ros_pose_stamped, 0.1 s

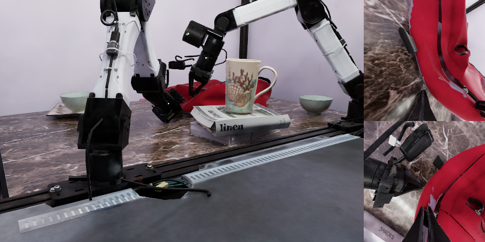R 361 -22 90, 32 27 -91, 72 -69 4, 9. L 379 18 12, 37 -74 -55, -24 -65 72, 0. Camera -552 563 269, 83 -49 -25, -51 -86 -1
right_pose: {position: {x: 0.3608, y: -0.0217, z: 0.0895}, orientation: {x: -0.898, y: -0.386, z: -0.202, w: 0.063}}
right_gripper: {position: 0.0086}
left_pose: {position: {x: 0.3789, y: 0.0178, z: 0.0124}, orientation: {x: 0.881, y: -0.028, z: 0.226, w: 0.415}}
left_gripper: {position: 0.0000}

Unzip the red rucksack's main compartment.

right_pose: {position: {x: 0.3460, y: -0.0359, z: 0.0651}, orientation: {x: -0.935, y: -0.324, z: -0.126, w: 0.066}}
right_gripper: {position: 0.0000}
left_pose: {position: {x: 0.3794, y: 0.0130, z: 0.0209}, orientation: {x: 0.874, y: -0.034, z: 0.232, w: 0.425}}
